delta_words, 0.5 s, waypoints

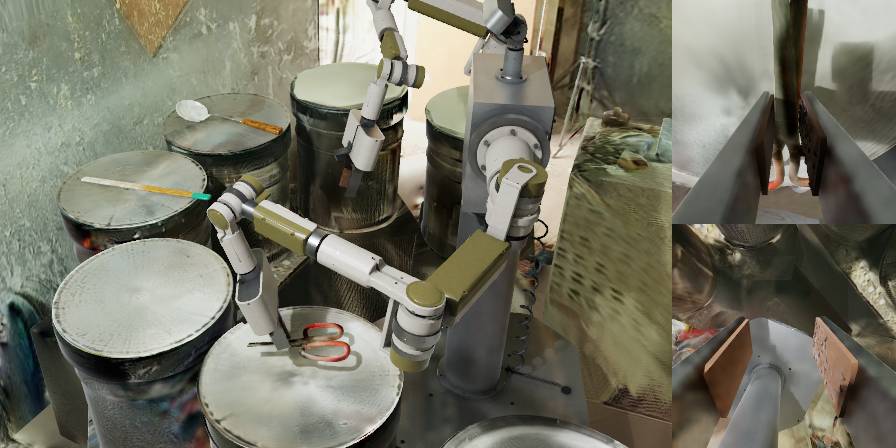R 28 974 1581, -25 96 -7, -26 0 97, 40. L -103 1018 1100, 31 95 2, -5 0 100, 15. Camera 1967, 0 56 83, 100 0 0

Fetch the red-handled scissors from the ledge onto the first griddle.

R right 2 down 1 tipaway 0 close 1 L right 9 down 33 near 38 cw 1 close 15
